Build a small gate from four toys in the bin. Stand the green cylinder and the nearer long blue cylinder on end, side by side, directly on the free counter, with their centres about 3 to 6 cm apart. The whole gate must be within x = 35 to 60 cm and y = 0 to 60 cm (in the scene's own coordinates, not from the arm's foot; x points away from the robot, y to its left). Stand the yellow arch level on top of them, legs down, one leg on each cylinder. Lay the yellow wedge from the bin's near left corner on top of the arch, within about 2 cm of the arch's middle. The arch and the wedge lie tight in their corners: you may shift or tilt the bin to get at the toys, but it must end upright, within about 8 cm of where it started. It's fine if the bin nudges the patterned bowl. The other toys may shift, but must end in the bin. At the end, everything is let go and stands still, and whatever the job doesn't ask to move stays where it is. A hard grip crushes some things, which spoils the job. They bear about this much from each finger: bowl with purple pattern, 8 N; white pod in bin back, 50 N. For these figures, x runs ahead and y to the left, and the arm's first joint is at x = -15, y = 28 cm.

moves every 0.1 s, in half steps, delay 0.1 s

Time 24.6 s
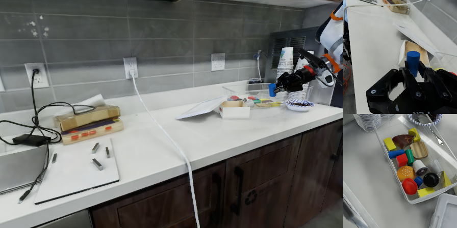C518 R619547461412545517501467594028e653444357

R504508464480540535490
R506506463481538534490
R507504465482538536490
R507502465483538538490
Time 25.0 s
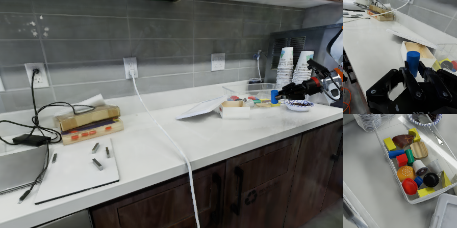C518 R618553453410532531526481595028e655443356

R507508470485534537490
R507514474486532534490
R507530487490524525490
R507540501496516518490
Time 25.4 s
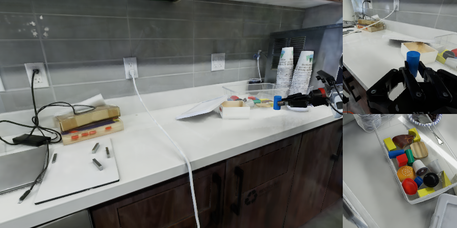C518 R618558446413521544544496590028e656443356

R508540512499508512490
R509538522500504509490
R510530529502502508490
R510522533503502505490
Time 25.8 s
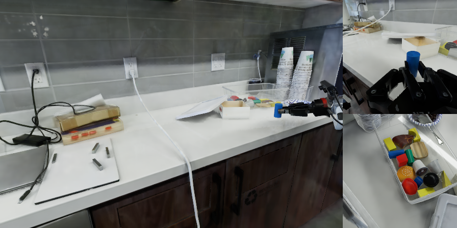C518 R618566442414519548549501587028e658446360

R512516537504502504490
R512512537504500504490
R512510537504500504490
R511510535504500504490
